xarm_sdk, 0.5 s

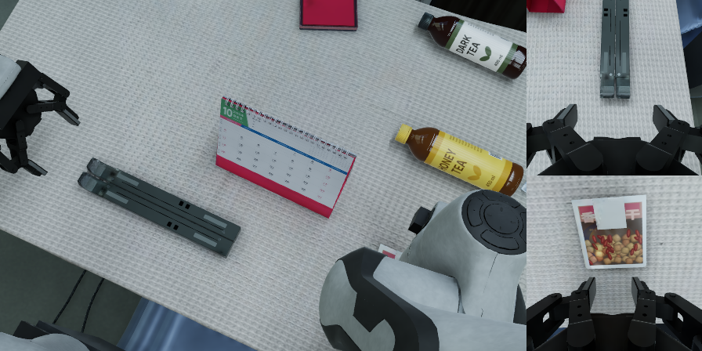R 299 -164 76, -13 2 -99, -7 -100 -1, 42. L 312 397 98, -1 -46 -89, -100 3 0, 85. Camera 128 -34 885, 32 14 -94, 41 -91 0
right.set_servo_cartesian([299.1, -164.5, 76.2, -179.4, 7.5, -3.7])
right.set_gripper_position(418)
left.set_servo_cartesian([311.7, 396.8, 97.7, -180.0, -27.1, -91.6])
left.set_gripper_position(849)

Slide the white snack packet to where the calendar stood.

right.set_servo_cartesian([294.5, -166.9, 70.7, -180.0, 5.6, -0.6])
right.set_gripper_position(420)
left.set_gripper_position(847)
